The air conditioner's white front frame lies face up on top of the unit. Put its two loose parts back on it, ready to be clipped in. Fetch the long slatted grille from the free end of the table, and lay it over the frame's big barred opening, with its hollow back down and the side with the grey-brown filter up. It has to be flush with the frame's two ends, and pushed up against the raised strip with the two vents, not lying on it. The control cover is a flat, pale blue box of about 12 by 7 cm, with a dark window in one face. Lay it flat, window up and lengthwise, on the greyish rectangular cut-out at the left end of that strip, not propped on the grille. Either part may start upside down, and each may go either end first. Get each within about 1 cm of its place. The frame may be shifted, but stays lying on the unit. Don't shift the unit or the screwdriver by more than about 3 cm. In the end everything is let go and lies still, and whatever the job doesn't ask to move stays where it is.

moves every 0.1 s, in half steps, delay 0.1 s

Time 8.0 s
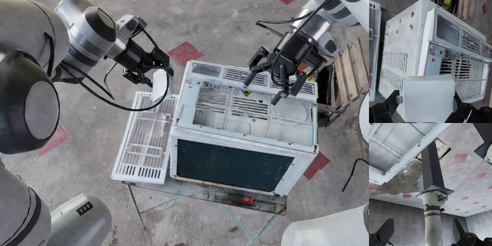C557 R542659373443562446560487421088e578574299 L484682409567574502574433499079e433576302

R453508512461526515500 L541444488529510465490
R453506512461526515500 L536454481529510467490
R453506512461526517500 L534458475531510467490
R457510512461526517500 L525466470533508467490
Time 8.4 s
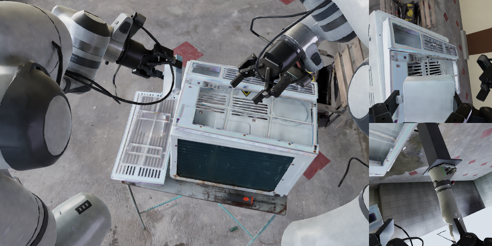C557 R532661375427539444547470417088e579578310 L492671406584554509555419478079e438574297

R459510512461526517500 L525468466533506469490
R459506512461526515500 L526472458535506469490
R459506510461528515500 L526472454535506469490
R461506509461526515500 L524474450534504471490
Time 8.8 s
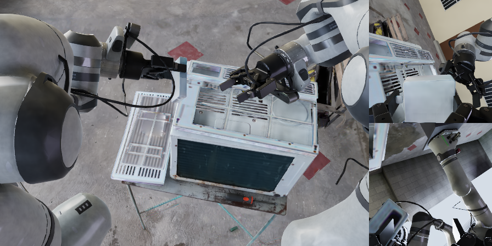C557 R524663378413514452536451420088e581581317 L498664399594531514534417455079e442573292

R463508509463526515500 L526472448534502473490
R467508509469522515500 L526474448530502477490
R471506509473520512500 L524476452525500482490
R478504506479514508500 L517478462519500486490
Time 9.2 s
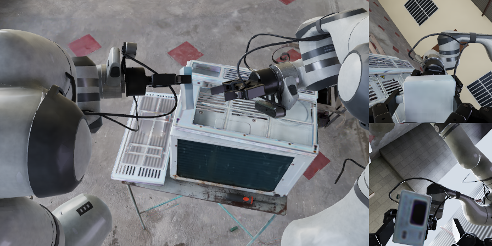C557 R517664379406494467529435429088e581583320 L503660389598510516518424437079e446573288

R482502506484512505500 L515480469515500489490
R490500503492506503500 L509488483509500493490
L502494496
L498496502
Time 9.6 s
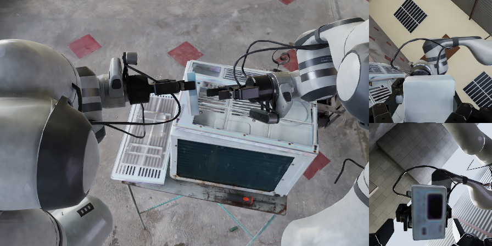C557 R514665380404488474527430434088e581583320 L505657384599502516513428431079e448573286

hold
hold
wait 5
R480500496
R459498489
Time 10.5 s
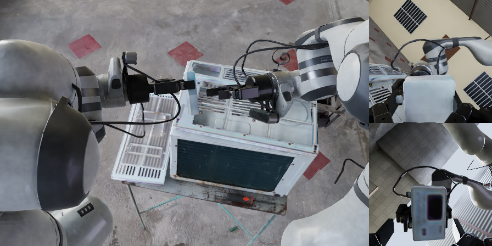C557 R513664380404488474527430434088e580583320 L505657384599502516513429431079e448573285

R453498488
R463498491
R476496496
R475496494
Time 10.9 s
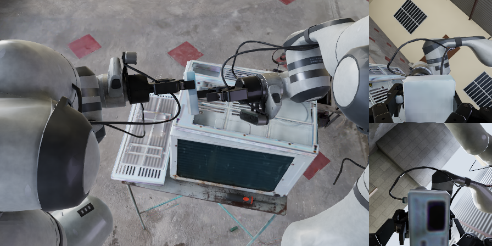C557 R506664378404488474527430434088e578582318 L505656384599502516513429431079e448573285

R469496493
R471496494
R478498496
R482498496
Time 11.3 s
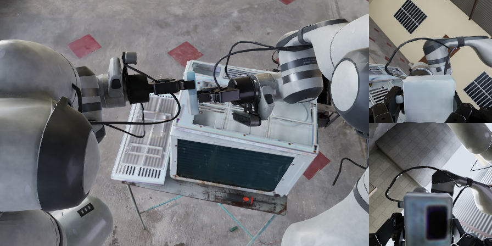C557 R500663376404488473527430434088e577581317 L505656384599502516513429431079e448573285

R486498497
R488498499
R494500501500502500460
R498500500500502500460
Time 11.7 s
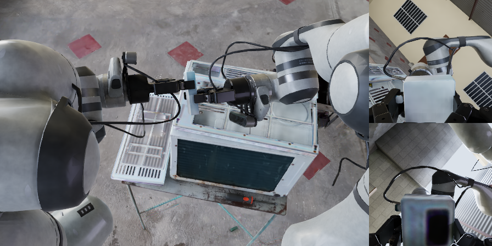C557 R498663376404488474527430434087e576581316 L505657384599502516513429431079e448573285

R500500500500502500460
R498502502500500500460 L504500498
R496502502500500500460
R496502502500500500460
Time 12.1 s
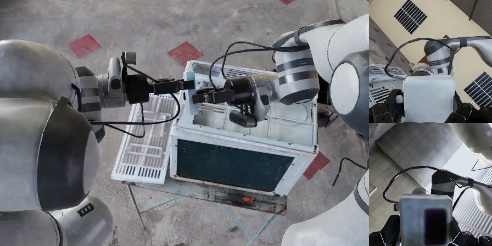C557 R498663376404488474527430434081e576581316 L505657384599502516513429431079e448573285

hold
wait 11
L502500498500500500514
L502500498500500500510
L498500498500500500510
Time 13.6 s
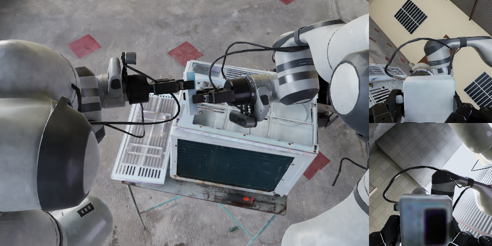C557 R498663376404488474527430434081e576581316 L505657384599502516513429431082e448573285

L492500499
L476500498
L465500495
L449500494
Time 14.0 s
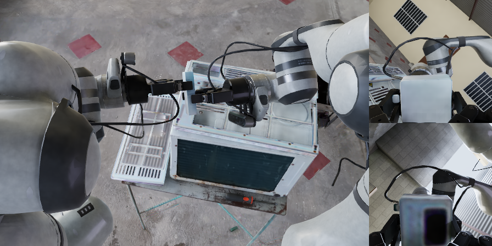C557 R497663376404488474527430434081e576581316 L503656383599502516513429431088e448573285

L445500493
R509502511503498492490 L423514491492496499500
R518506523507498485490 L407528490484492497500
R532514545512494471490 L398562499481488494500
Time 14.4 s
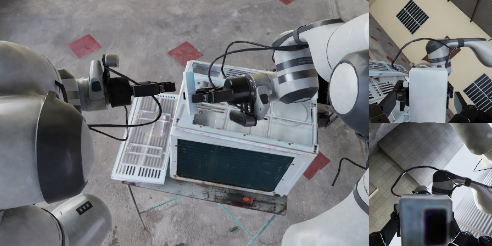C557 R498664377404492474525430433081e576581316 L491658382598502518514426434088e444573287

R539520557513492465490 L398586509483486493500
R543532583514490459490 L411614520487484493500
R542542597514490457490 L420618523490486495500
R531554604514488457490 L432620526488490497500
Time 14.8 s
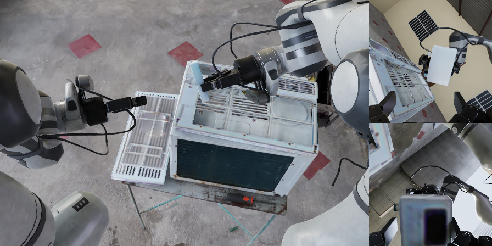C557 R507669391407520470510433427081e576582318 L472676383596500529516418445088e425576299

R523550602514486457490 L430620528488492499500
R516540587514486457490 L426620528488494501470
R515530575516488454490 L426622526486496501470
R513520559516490456490 L422620525484500501473
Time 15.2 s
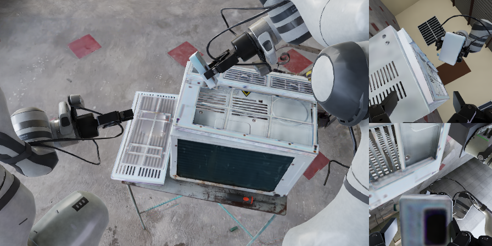C557 R511679411421551466497440420081e574588328 L458700389594502535518413455081e401590314

R513518553516490456490 L422618525482502502483
R514518549514490457490 L418616525482504502492
R514518549516490454490 L420618525480506502500
R512514545516488454490 L422620525478504500500
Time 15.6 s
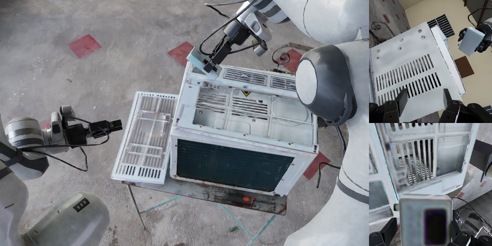C557 R514683422444576468486453413080e568591330 L443724394594507534518408467059e387608324

R512514543516490454490 L424622525478504500500
R514520541514490459490 L432624524478500496500
R514522541515490461490 L436626526477498492500
R513526535513492465490 L448630527477492490500
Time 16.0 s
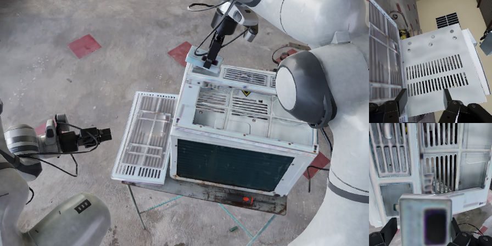C557 R516686430473593474481469407080e561594333 L429748399594510532516403483059e380631331

R509526531511494469490 L456632526477490488500
R508534519508496479490 L472616525479488486500
R507538515507498487490 L484604521483488485500
R507522507503500494490 L493582515487490487500
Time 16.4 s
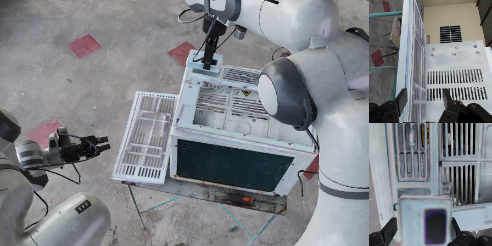C557 R518693435492598480480479404080e556598335 L422773404592506538507400500059e377657334

R504504502 L497564510491490489500
R500492500 L497532506495494494500
R502496500 L496512500
L494500499
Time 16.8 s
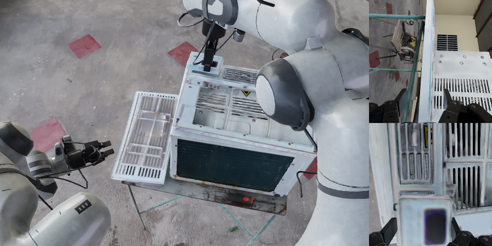C557 R518695435494598481479480404080e555599335 L422783406590502543500400505059e379671332

L496502496
L499508492
L497508494
L496506496
